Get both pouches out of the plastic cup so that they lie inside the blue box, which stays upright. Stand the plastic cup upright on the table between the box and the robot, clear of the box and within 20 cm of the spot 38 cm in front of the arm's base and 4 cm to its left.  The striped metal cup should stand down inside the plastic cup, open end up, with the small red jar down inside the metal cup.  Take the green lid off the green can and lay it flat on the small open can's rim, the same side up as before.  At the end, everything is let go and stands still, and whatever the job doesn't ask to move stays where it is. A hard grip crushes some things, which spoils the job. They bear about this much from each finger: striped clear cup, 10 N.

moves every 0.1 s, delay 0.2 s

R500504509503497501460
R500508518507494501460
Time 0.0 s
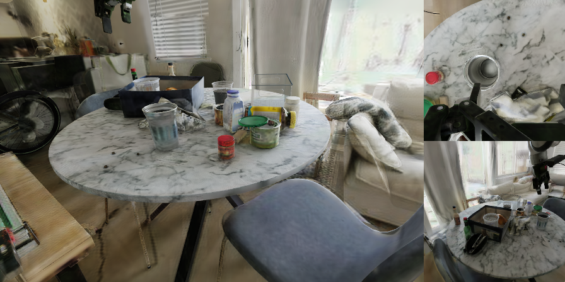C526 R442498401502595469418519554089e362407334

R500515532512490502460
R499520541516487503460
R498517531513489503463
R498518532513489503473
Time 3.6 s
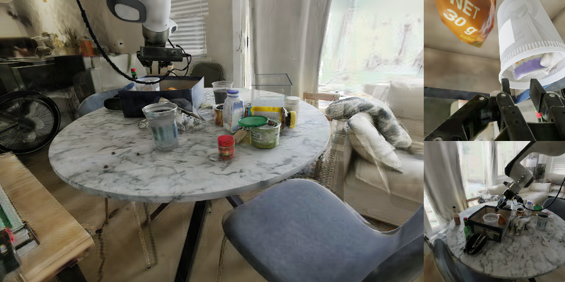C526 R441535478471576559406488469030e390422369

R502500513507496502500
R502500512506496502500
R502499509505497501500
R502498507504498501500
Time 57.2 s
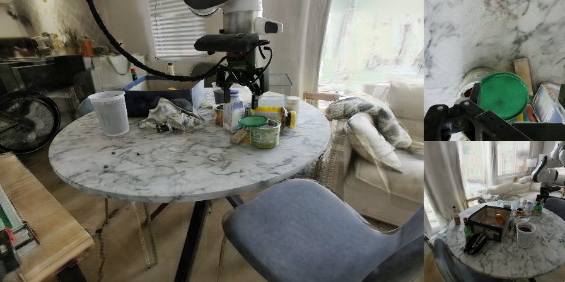C526 R521550385499600501427499569089e411440374

R510501496
R508500497
R507499497
R506499497
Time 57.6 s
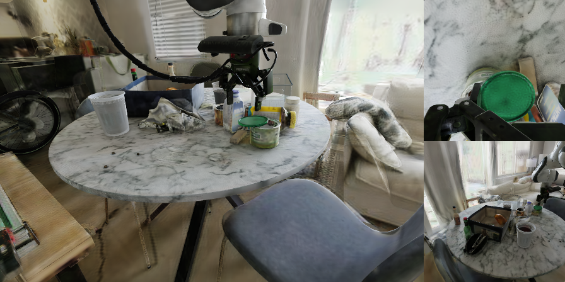C526 R523551385499600500427499569089e412442374

R505499497
R504500497
R503500498
hold
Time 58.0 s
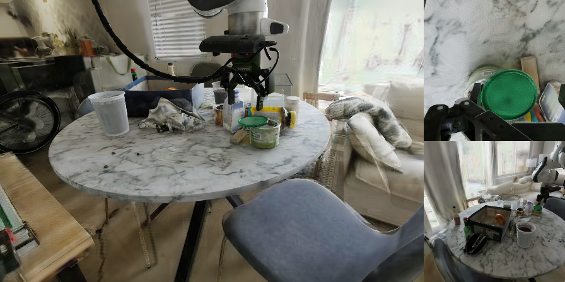C526 R524551384499600500427499568089e412442374

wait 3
R501509500
R501519501
R501518501
R503521501
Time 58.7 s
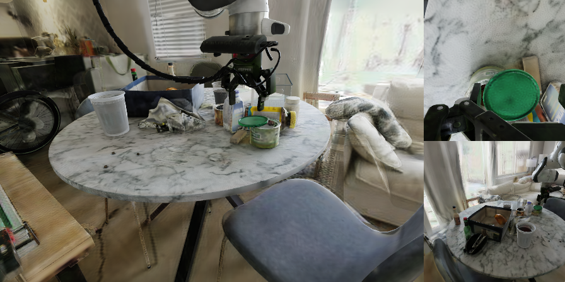C526 R524552384499600500427499568089e413443374

R504520501
R505518501
R505516501
R505512501
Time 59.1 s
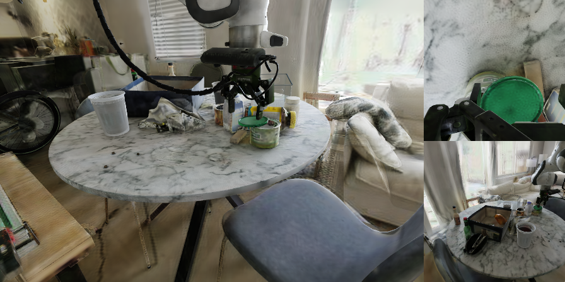C526 R524558384499600500427499568089e414445375

R506508503
R508506504
R509505506
R509506506
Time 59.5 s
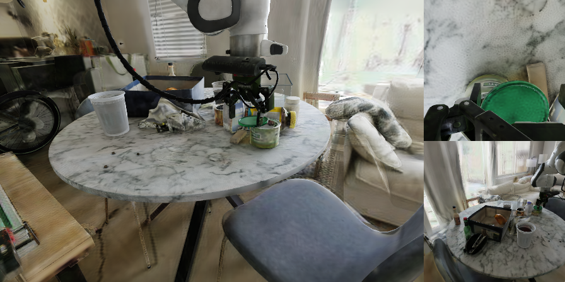C526 R524561384499600500427499568089e416448375

R509506506
R507505505
R505503503
R503501502
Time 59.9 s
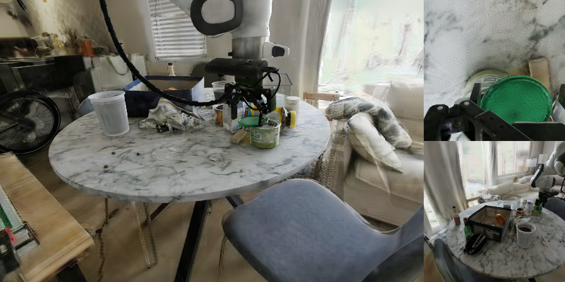C526 R526563386499600500426499568089e417449376

R502500501
R502500501
R502500501
hold
hold
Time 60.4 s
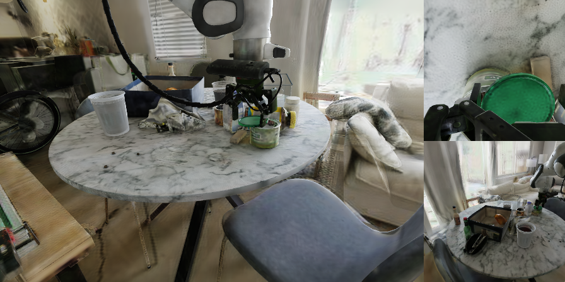C526 R527563386499600500426500567089e417450376

hold
hold
hold
hold
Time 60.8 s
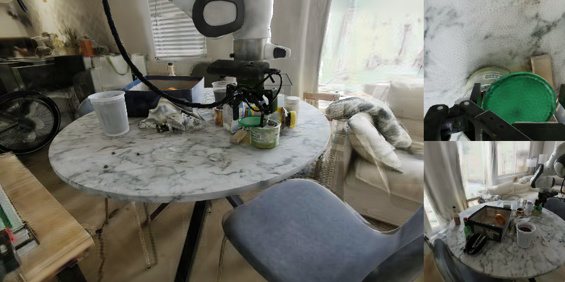C526 R527563387500600500427500568089e418450375

hold
R499500500500500500460
R499500500500500500460
R499500500500500500460
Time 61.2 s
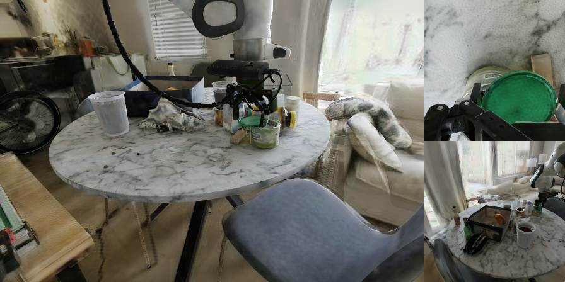C526 R527563387500600500427500568087e418450375

R498501499500500500460
R499500499500500500460
R499500499500500500460
hold
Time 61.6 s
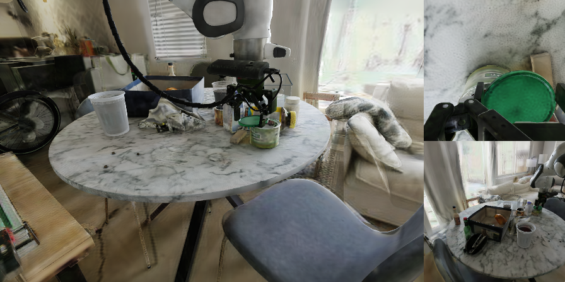C526 R527563387500600500427500568082e418450375

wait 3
R499490499
R499480499
R498459499
R498441499
R495425498
R491416499499499503490
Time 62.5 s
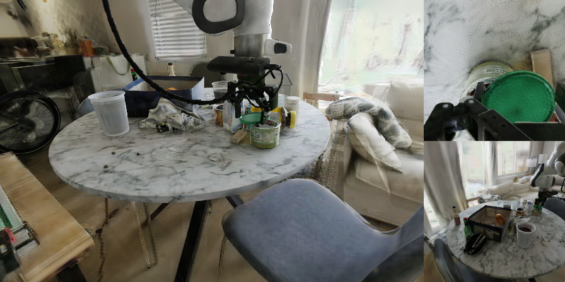C526 R528559387502600501427500568082e417448374

R486428510498492503490
R482444520498485503490
R480469530497479503490
R479489535496475503490
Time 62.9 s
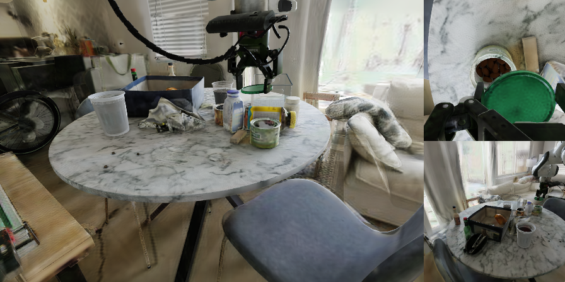C526 R529538389502600503425500566082e413440371

R479500537496474502490
R481503536496473502490
R483502534497472502490
R486500534497472501490
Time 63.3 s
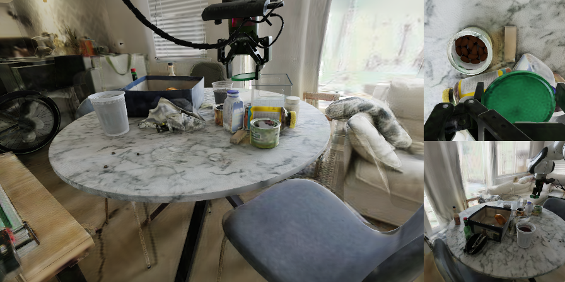C526 R523535400501600503412500548082e410437372

R487500533497472500490
R488500532497473500490
R492499523497480500490
R495499519497482500490
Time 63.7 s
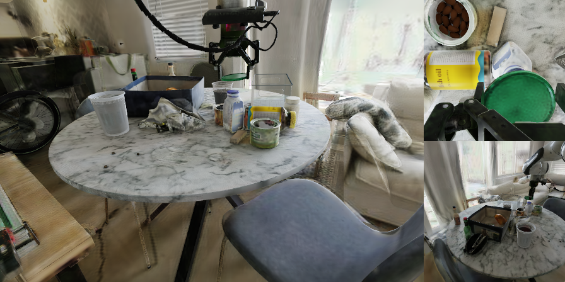C526 R518536412500600503403499524082e408438374

R497499516497483499490
R498500514497484499490
R498501513497486500490
R500501508497489500490
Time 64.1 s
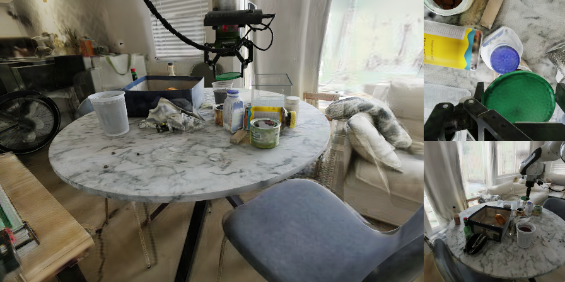C526 R515536420499600503400499507082e408438375

R501501507496491499490
R501501505496491499490
R501501506496491499490
R501501507497491500490
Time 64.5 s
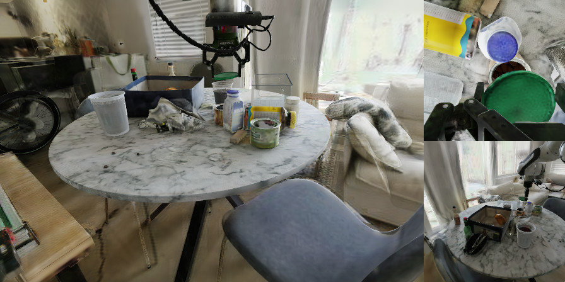C526 R513537424499600503400499498082e407439376

R501501507497491500490
R502501506497492500490
R502501502496494500490
R503500500496495500490
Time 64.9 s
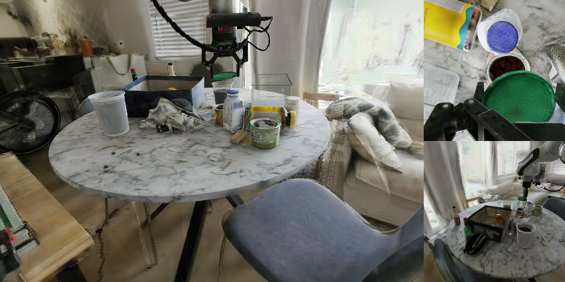C526 R513537426499600503400500492082e407439376

R503500498496496500490
R503500497497497500490
R502500497497497500490
R502499497497497500490
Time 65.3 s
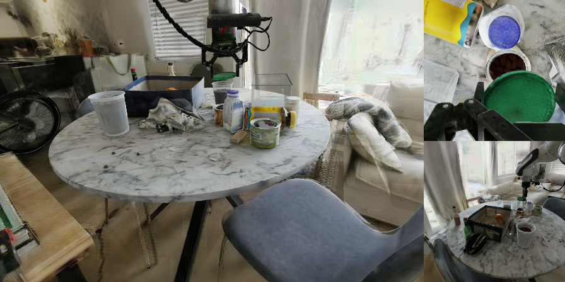C526 R513537427500600503400500490082e408440377

R502499497497497500490
R501500498497498500490
R500500498
hold
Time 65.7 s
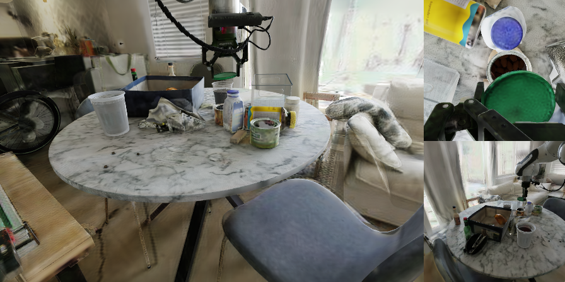C526 R513537427500600501401500488082e408440377

R500499498
hold
hold
hold
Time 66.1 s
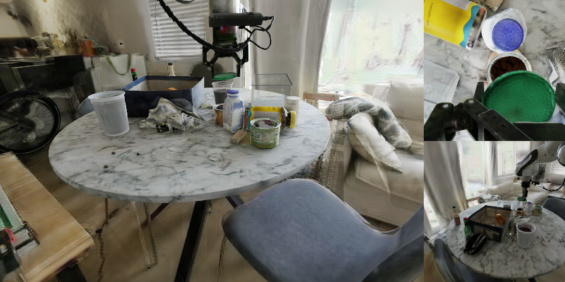C526 R513537427500600500401500487082e408441378

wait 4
R499508501
R499516503
R499527504
R500536505
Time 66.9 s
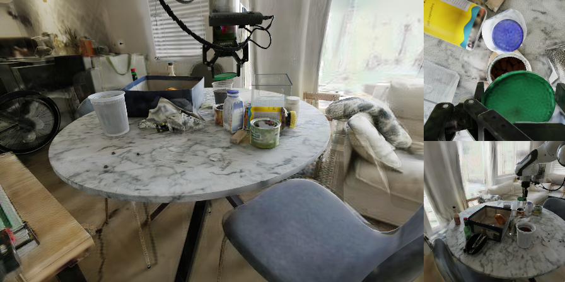C526 R513538427500600499401500487082e408441378

R502541506
R503541507503501499490
R502532507504501499490
R502527507505502499490
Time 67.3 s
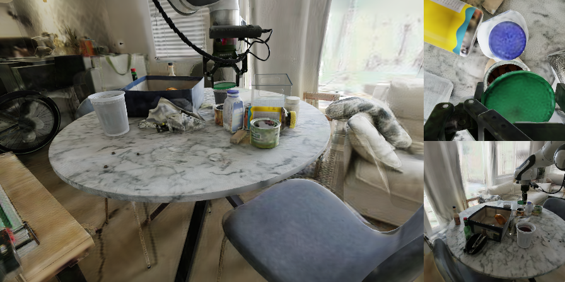C526 R513547426499600496401498486082e409445380

R502522507506502499490
R502519507506502499490
R501517507506502500490
R501515507506502500490
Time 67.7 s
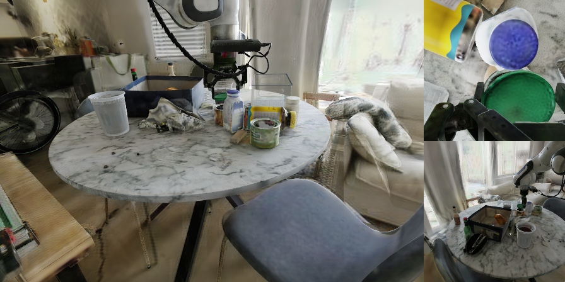C526 R513555426499600495401499486082e411448382

R501513507506502500490
R502512507506502499490
R502512507506502499490
R502513507506502499490
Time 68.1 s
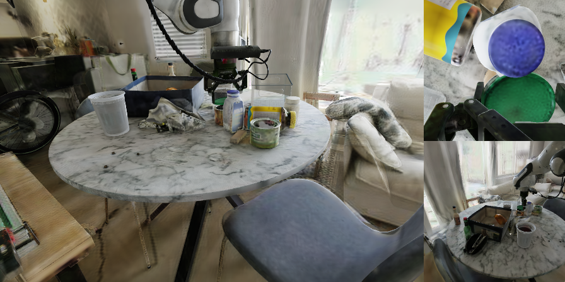C526 R513559426499600495401498486082e412450382

R501512507506502500490
R501509507506502500490
R501506507506501500490
R502504507506501499490
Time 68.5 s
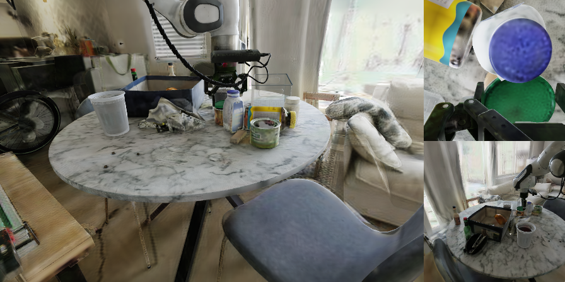C526 R513561426499600495401499486082e412451382

R502503508506501499490
R501502505505501500490
R499502502503501500490
R498501500
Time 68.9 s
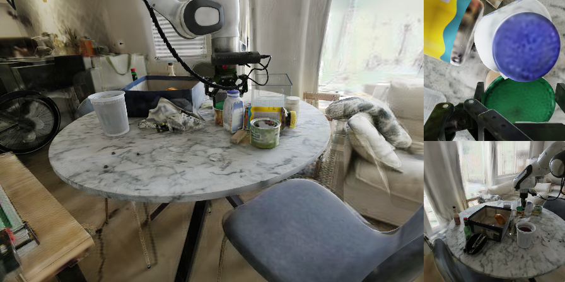C526 R513562428500600498401500487082e413452382

R497500500
R497498500
R497497500
R498497500
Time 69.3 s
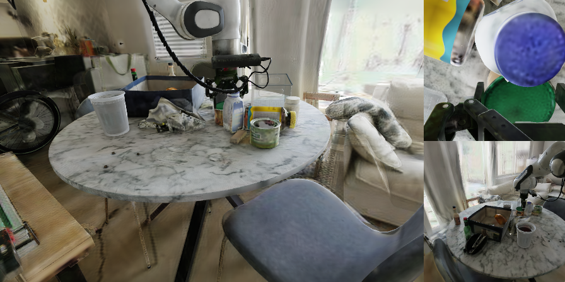C526 R514563428500600500401500488082e413452382

R498497499
R498497499
R498498499
hold
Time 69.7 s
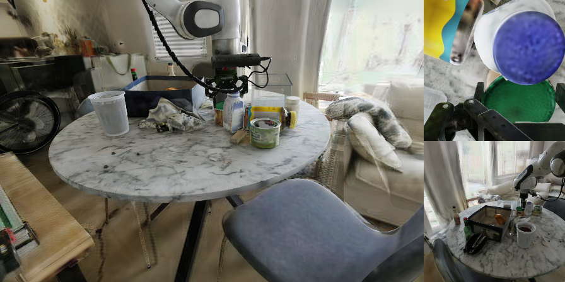C526 R514563428500600500401500488082e413451381

hold
hold
hold
R500500500500500500514
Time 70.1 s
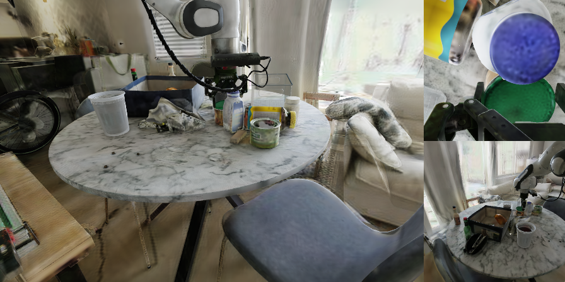C526 R513562428500600500401500488082e413451381

R501500500500500500507
R501500499500500500507
hold
hold
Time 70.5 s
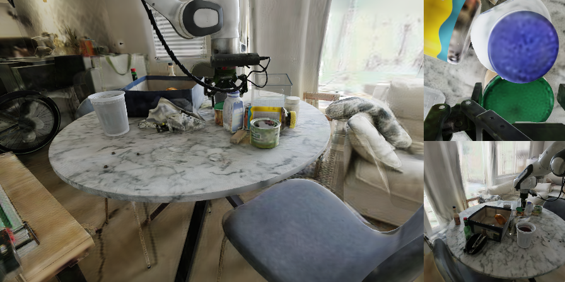C526 R513563428500600500401500488087e413451381

hold
R501489499
R501479499
R501459499
R499444498
R497433495
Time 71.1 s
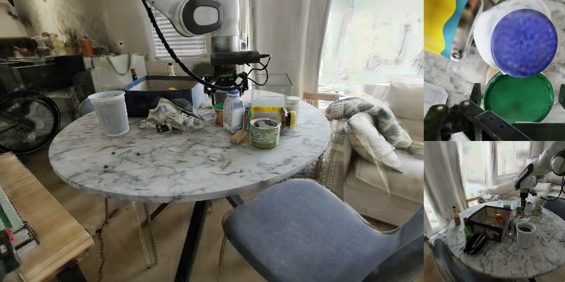C526 R514560429500600501401501488089e412449381

R497429494497500501500
R497441494496500501500
R498454495496501501500
R499475496495501501500
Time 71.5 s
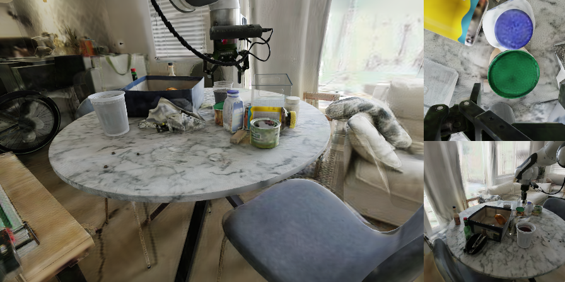C526 R513539429500600504401501486089e409441377

R500490496495502501500
R502499496495502501500
R502501496495502500500
R503501496495502500500
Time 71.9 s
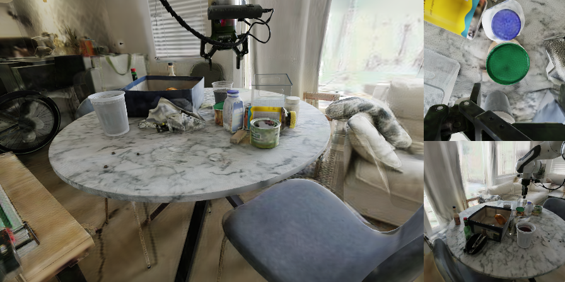C526 R512532429500600505401500486089e408438375

R503501496495502500500
R503501498496502500500
R504501500497501500500
R505501500
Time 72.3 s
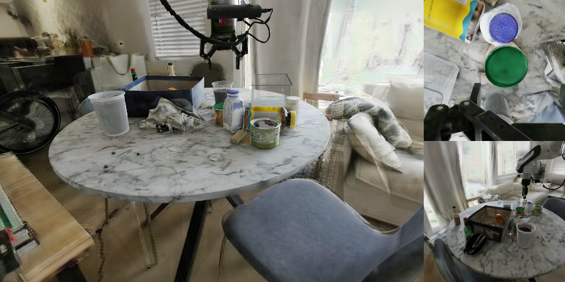C526 R512532428499600502401500487089e408438375

R504502500
R503501500
hold
hold
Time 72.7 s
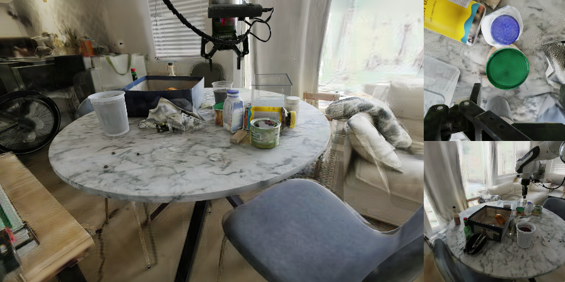C526 R513533428499600500401499487089e408439376

hold
hold
hold
hold
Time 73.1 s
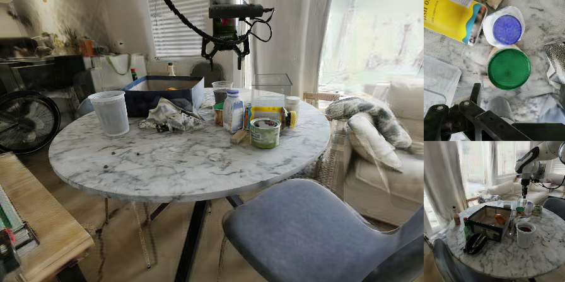C526 R513533428500600500401500487089e409440376

hold
hold
hold
hold
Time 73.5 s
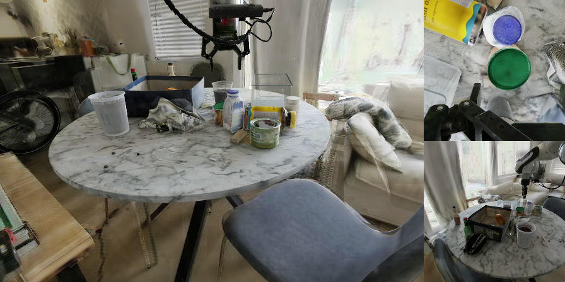C526 R513533428500600500401500487089e409440376

hold
hold
hold
hold
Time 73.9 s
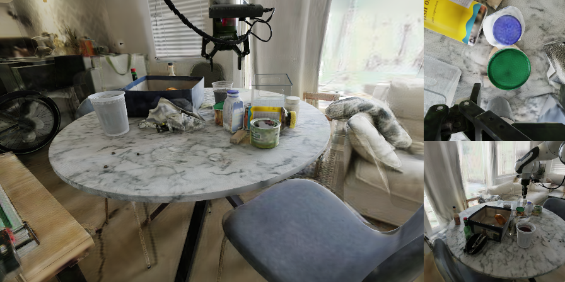C526 R513533428500600500401500487089e409440376

hold
hold
hold
hold
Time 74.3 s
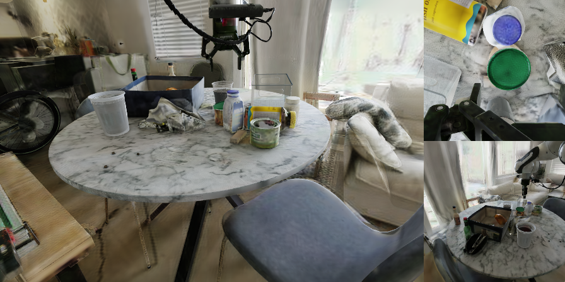C526 R513533428500600500401500487089e409440376

done
